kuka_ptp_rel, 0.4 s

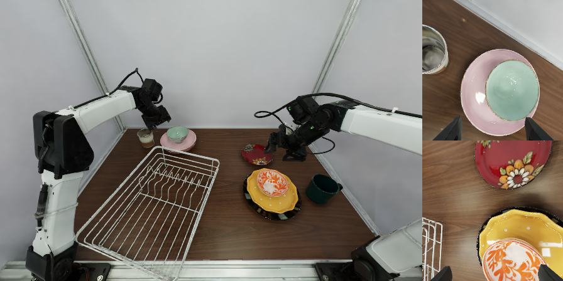R joints 22 89 78 -55 -11 34, 325 -237 175, 30 32 -90, -12 -92 -37, 78. L joints -19 127 123 -52 -9 -46, 542 244 173, 57 -3 -82, 40 -86 31, 60. Camera -87 6 582, 77 0 -63, 0 -100 0

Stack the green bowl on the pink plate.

R: GRIP(79.5)
L: PTP_REL {A1 -0.05, A2 -0.02, A3 0.07, A4 -0.03, A5 -0.03, A6 -0.04}
L: GRIP(60.0)
